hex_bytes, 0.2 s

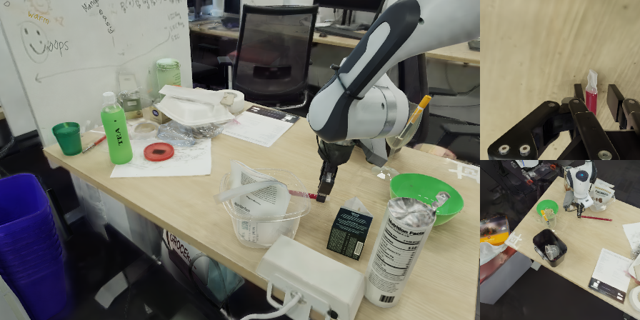R 219 502 641, -6 100 2, -29 0 -96, 30. Camera 522, 1 53 85, 100 -2 0

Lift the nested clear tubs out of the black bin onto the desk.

7F673E6497F87FD79F9C2
